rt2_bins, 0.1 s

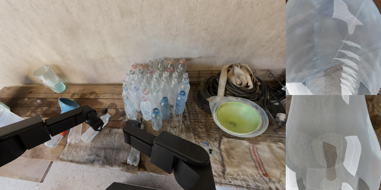R 402 -46 22, -18 2 -98, -10 -99 0, 55. L 475 239 21, -15 8 -99, -52 -86 0, 55. Camera 220 -184 704, 61 17 -78, 12 -99 -13

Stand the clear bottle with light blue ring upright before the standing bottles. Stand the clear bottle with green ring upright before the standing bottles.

0 128 128 128 128 128 128 136 128 128 128 128 128 128 132
